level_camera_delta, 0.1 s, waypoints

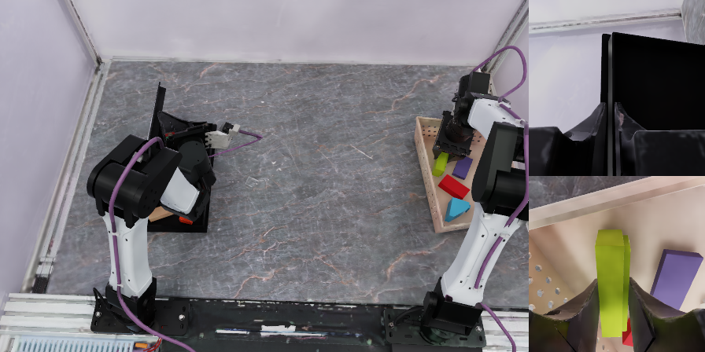R 437 929 588, 14 94 30, 92 -1 -38, 23. L -242 797 615, -34 -4 94, -12 99 0, 5. Camera 955, -1 87 50, 100 1 0

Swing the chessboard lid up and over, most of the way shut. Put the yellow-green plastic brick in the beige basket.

R500499501501499500498 L500503500500497496498
